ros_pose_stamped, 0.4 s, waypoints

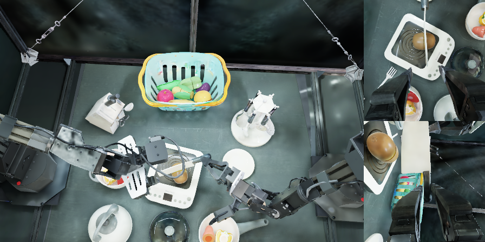R 20 -42 146, 53 85 -9, -5 13 99, 12. L -14 97 147, 16 -47 -87, -94 -34 0, 45. Camera -258 11 1020, 41 2 -91, 5 -100 0
right_pose: {position: {x: 0.0203, y: -0.0416, z: 0.1456}, orientation: {x: 0.162, y: 0.719, z: 0.639, w: 0.222}}
right_gripper: {position: 0.0125}
left_pose: {position: {x: -0.0141, y: 0.0974, z: 0.1466}, orientation: {x: 0.790, y: -0.556, z: 0.211, w: 0.151}}
left_gripper: {position: 0.0454}

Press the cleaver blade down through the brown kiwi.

right_pose: {position: {x: 0.0214, y: -0.0407, z: 0.1394}, orientation: {x: 0.163, y: 0.717, z: 0.638, w: 0.228}}
right_gripper: {position: 0.0000}
left_pose: {position: {x: -0.0127, y: 0.0856, z: 0.1221}, orientation: {x: 0.790, y: -0.556, z: 0.210, w: 0.148}}
left_gripper: {position: 0.0448}
